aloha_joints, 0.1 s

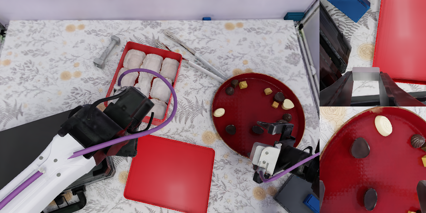R joints -13 60 37 -35 -47 -87, 270 -264 134, 54 62 -57, 82 -22 53, 88. L joints -41 101 89 -66 -8 -32, 263 84 144, 25 -3 -97, -15 -99 -1, 23. Camera 146 -1 755, 34 -2 -94, -3 -100 1
[-0.724, 1.762, 1.547, -1.151, -0.141, -0.559, 0.26, -0.228, 1.043, 0.653, -0.603, -0.815, -1.526, 1.00]

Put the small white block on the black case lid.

[-0.588, 1.726, 1.583, -1.224, -0.080, -0.423, 0.14, -0.228, 1.043, 0.653, -0.603, -0.815, -1.526, 1.00]
